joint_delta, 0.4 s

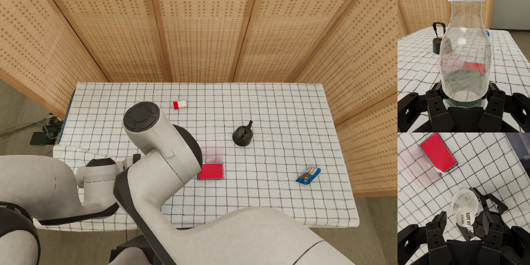R joints 21 -2 22 -128 1 126 120, 378 105 236, -1 -1 -100, -85 53 0, 55. L joints 23 13 -12 -154 -86 113 121, 379 108 101, 21 -92 -34, -98 -22 0, 57. Camera 230 -1 862, 38 1 -93, 4 -100 0

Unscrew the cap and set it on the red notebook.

R500505500496500510500456 L500500500500500500500473
